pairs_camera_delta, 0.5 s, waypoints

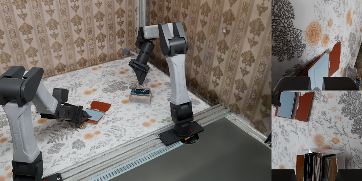R 29 -39 1268, -41 89 19, 11 -16 98, 21. L -213 120 1165, 33 14 93, 26 -96 5, 0. Camera 762, 0 -84 -55

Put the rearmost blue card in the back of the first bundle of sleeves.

R: position x=-2 y=-1 z=-24 rotation rx=+15.5 ry=+4.0 rz=-2.5 grip=-8 | L: position x=-1 y=+6 z=+1 rotation rx=-1.5 ry=-0.5 rz=+0.5
